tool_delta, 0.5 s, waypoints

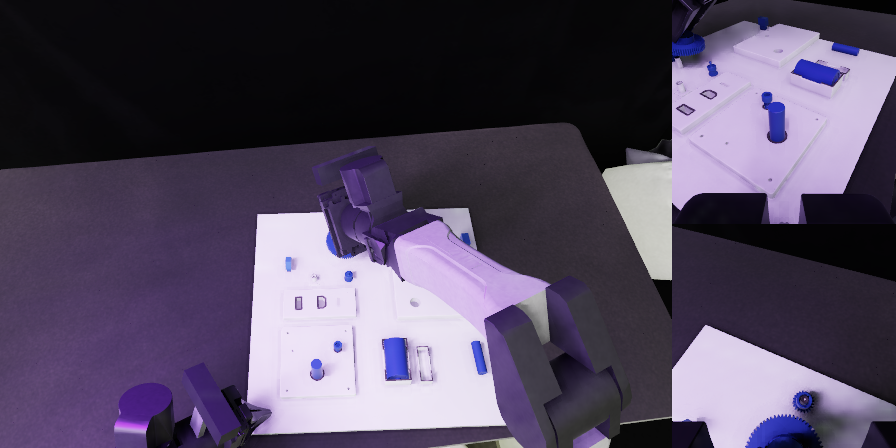R 13 747 492, -34 67 66, 89 1 45, 30. L -107 798 219, 75 39 54, 58 0 -81, 0. Camera 814, 0 82 57, 100 0 0

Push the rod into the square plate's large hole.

R500496503500502499485 L495502499500498499500
